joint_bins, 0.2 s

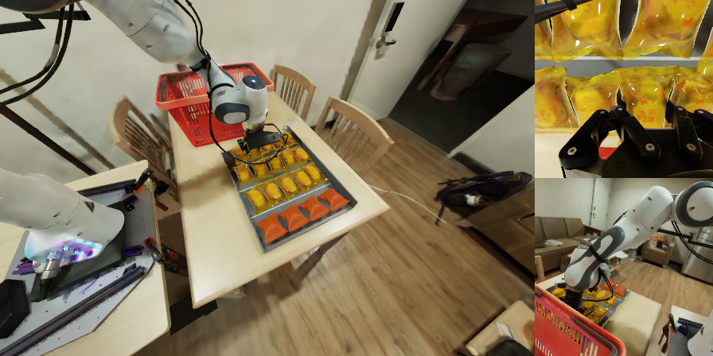R joints 7 39 3 -112 23 152 -97, 601 124 32, 1 21 -98, -100 6 0, 52. Camera 385 -421 575, 29 53 -80, 88 -48 -1

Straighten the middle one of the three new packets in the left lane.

128 128 128 128 128 128 128 152
